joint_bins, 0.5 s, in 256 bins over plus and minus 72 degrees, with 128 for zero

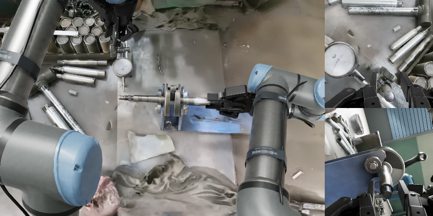R joints -84 -141 -60 -155 166 106, 621 -51 194, -35 94 -1, 21 10 97, 35. L joints -81 -130 -48 -112 102 209, 674 275 227, -38 16 -91, 39 92 0, 35. Camera 288 -41 1048, 29 12 -95, 40 -92 1

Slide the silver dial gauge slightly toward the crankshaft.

126 126 132 126 126 128 102 128 127 129 128 128 128 103
